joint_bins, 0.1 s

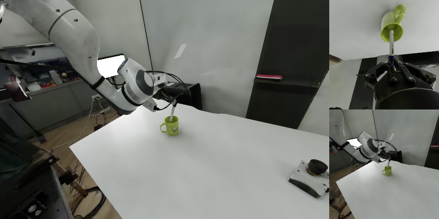R joints 45 64 -35 -106 -4 195 54, 721 129 192, 63 -16 -76, 24 97 0, 15. Camera 238 -251 508, 63 60 -49, 62 -77 -14

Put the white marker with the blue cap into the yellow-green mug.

130 134 127 130 132 131 129 0
